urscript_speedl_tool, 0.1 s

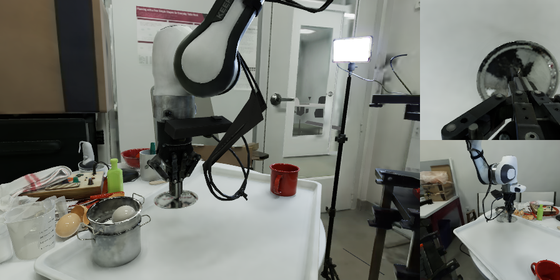R -75 228 538, 0 100 -1, -79 0 -61, 3. Camera 323, 0 20 98, 100 -1 0

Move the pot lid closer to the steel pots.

speedl(in_tool([-0.001, -0.022, 0.086, 0.00, 0.06, -0.10]), a=5)
rq_move(255)
